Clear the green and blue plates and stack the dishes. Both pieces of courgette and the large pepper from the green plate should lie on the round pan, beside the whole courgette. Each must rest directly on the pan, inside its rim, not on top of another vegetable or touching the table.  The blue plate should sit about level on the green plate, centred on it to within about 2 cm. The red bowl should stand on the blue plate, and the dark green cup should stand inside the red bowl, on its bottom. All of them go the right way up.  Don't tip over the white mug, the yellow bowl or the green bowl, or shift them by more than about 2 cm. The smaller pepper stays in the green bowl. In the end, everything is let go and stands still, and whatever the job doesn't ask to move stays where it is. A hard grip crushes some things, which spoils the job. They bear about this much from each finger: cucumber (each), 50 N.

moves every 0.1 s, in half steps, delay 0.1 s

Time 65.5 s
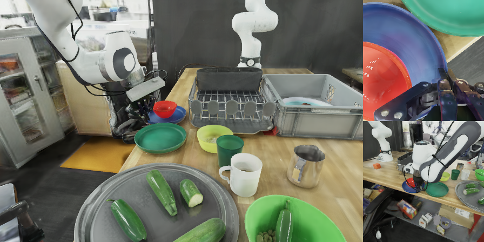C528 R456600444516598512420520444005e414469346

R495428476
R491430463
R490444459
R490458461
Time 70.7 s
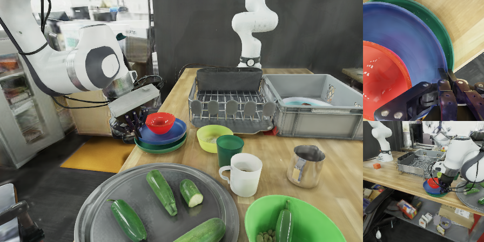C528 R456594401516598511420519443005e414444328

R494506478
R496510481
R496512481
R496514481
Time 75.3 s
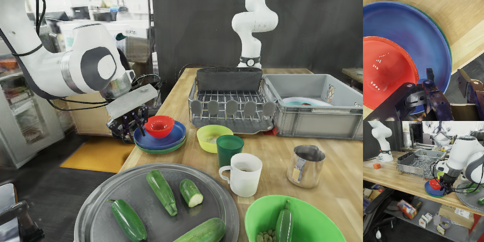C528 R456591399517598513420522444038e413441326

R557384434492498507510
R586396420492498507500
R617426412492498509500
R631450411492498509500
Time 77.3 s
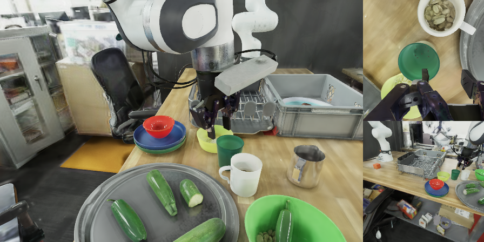C528 R517571367513599505419513444048e433440304

R498510512503498507500
R500508508
R502504502
hold
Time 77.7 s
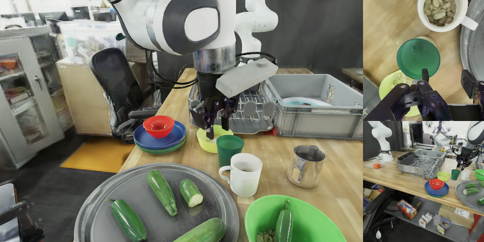C528 R517573368509599507419512443048e434441305

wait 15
R502508498
R508516500
R512534501
R518554500
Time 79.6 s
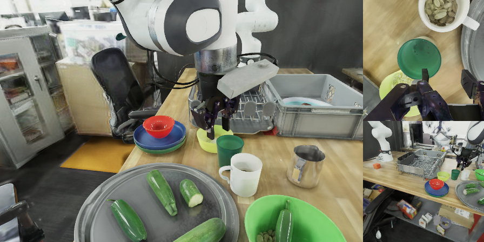C528 R517573368509599507419511443048e435442305

R522570501
R527578506
R529572510
R526564512
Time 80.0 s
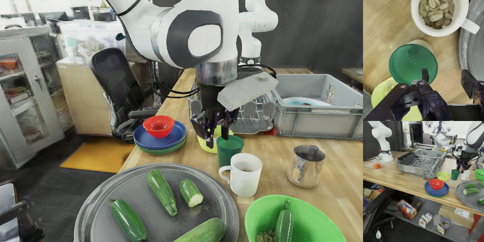C528 R517580367507600506418509443048e437445306

R525548509
R523536509501500494500
R523524509501500494500
R523518509501500494500
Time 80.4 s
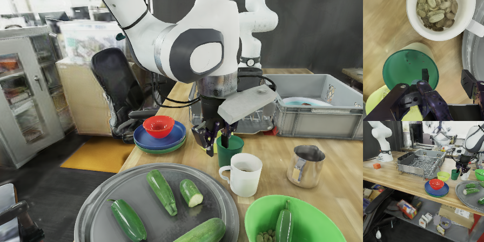C528 R517586367506600506418509444048e439448307

R521514508501498494500
R521514508501498494500
R521516508501498494500
R517516506
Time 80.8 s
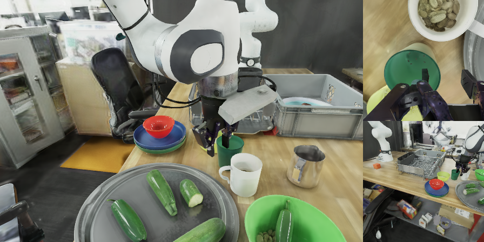C528 R517586367507600507418510444048e440449307

R513514505
R507508504
R504502503
hold
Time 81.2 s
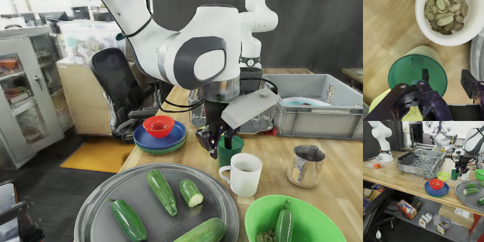C528 R519588368509599507418511443048e441451308

R498494502
R498496500
R496496497
R496496497
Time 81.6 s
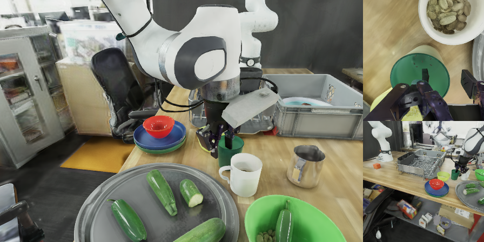C528 R520588368509599507419511443048e441451308

R496496497
R496496497
R496496497
R496496497
R496496497
R496496497
R496496497
R496498497
R496498497
R495498497
R495500497
R495500497498500500479
R496500497498500500479
R498498500500500500465
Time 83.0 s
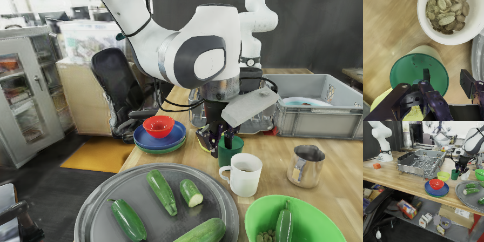C528 R520588368509599507418511443040e441450308

R500498500500500500475
R500498500500500500475
R500500500500500500485
R500500500500500500492
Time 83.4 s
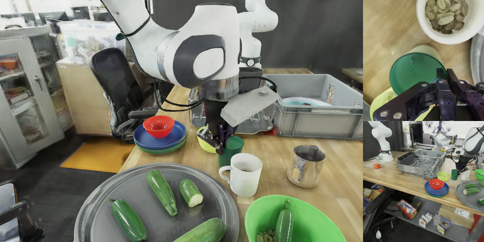C528 R519587368509599506418511443007e441450308

R500500500500500500495
R500488500500500500495
R500476500500500500495
R496444501
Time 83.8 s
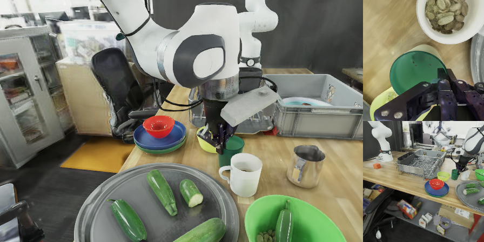C528 R519587368510599507419512443005e440450308

R489416502
R484408501
R477412501
R477436501
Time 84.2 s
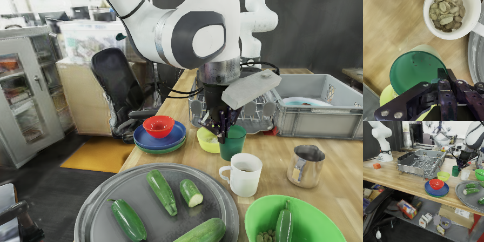C528 R520577368511599506419512443005e437445306

R479460502
R483482503
R489496504
R491500504
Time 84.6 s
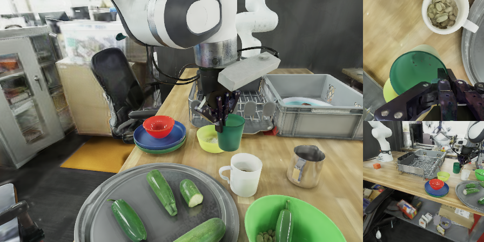C528 R518570368511599505419512443005e433440304

R493500505
R494500507
R496498507
R496498507
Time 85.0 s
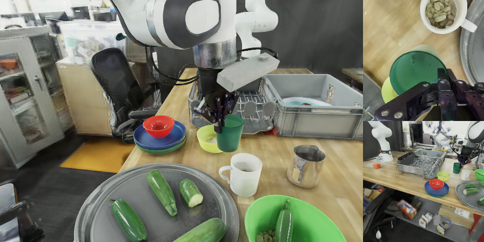C528 R517570368511599505419512443005e433440304

R499498504
hold
hold
R504498501
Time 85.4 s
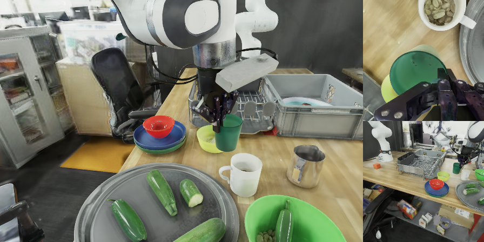C528 R517570368509599506418511444005e433440304

R504500503
hold
hold
hold
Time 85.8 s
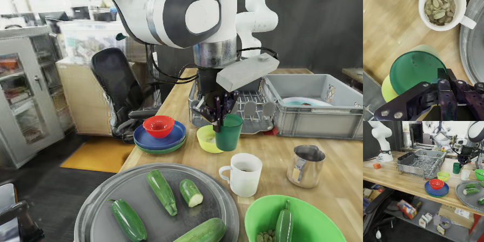C528 R517570368509599506418511444005e433440304

hold
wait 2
R494498507
R487492512
R461476531
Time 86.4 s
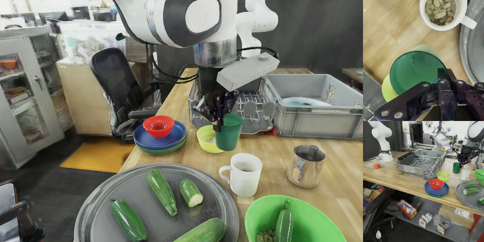C528 R517570369509599507419511443005e433440304

R439460546
R404438570
R376426582
R355424588
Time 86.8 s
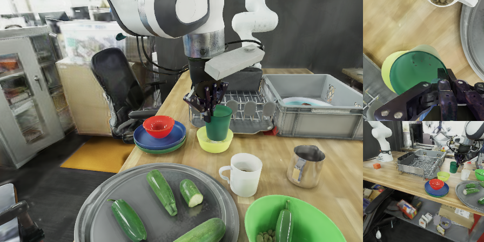C528 R509565378508599508419511442005e429438305

R345430588498506498495
R346452582496506497495
R353472577496506497495
R374506565496506497495
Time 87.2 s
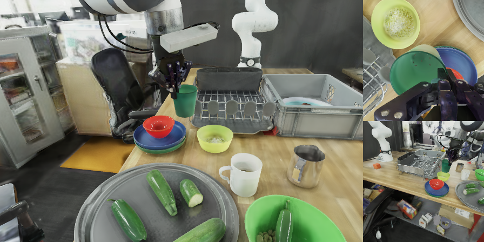C528 R486555396507599508419511442005e419433308

R392534557497504495495
R422572539497504495495
R446602532499504494495
R475618523501504494495
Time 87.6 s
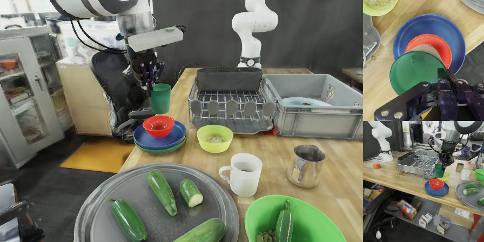C528 R468559405507600506419509442005e415433312

R492624517503504495495
R506606511503504495495
R510586510504504493495
R512556511504504493495
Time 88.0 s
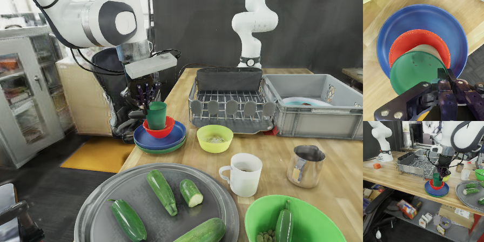C528 R465575406506600505419508442005e419439318

R511536515504502493495
R511518515504502493495
R509512514504502493495
R510510512504502493495
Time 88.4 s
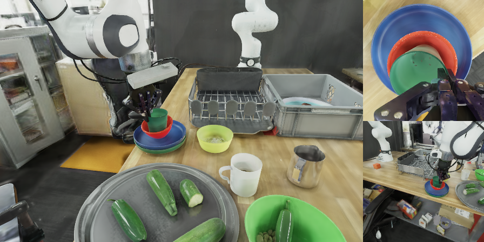C528 R465580406506600505419508443005e420441321

R508510512504502493495
R508510510503502495495
R506512509503502495495
R505510507503502495495
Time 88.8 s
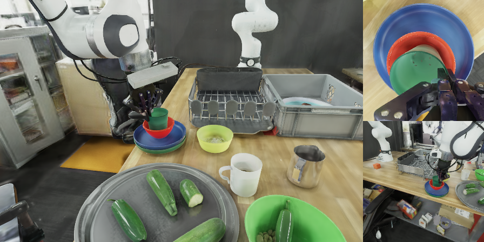C528 R465580407507600505419509443005e420442321

R503508507
R501504504
hold
hold
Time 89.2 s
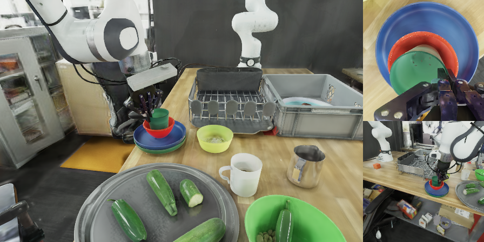C528 R466581408509599507418511443005e420442322

hold
R500500498500500500515
R500500498500500500515
R500500498500500500531
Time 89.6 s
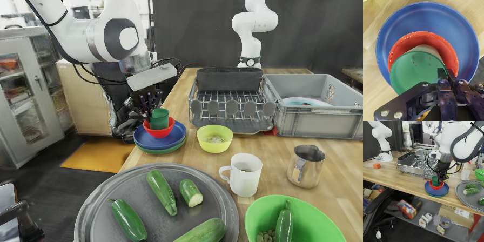C528 R466581408510599507418512444010e420442322

R500502498500500500521
R498492498500500500513
R498484498
R495458497
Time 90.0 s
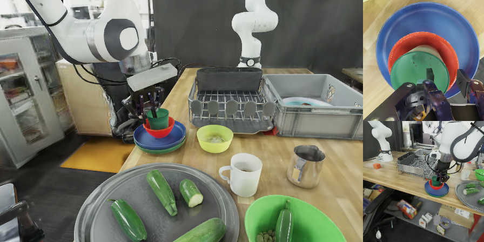C528 R466581408510599507418512444036e420442322

R493432494
R489410492
R483400484
R478410477495500505500
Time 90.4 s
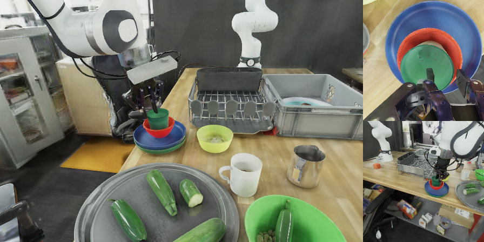C528 R467575410512599508419514444036e419440320

R478424471495500505500
R478446469494500507500
R478464469494498507500
R480478471496498507500
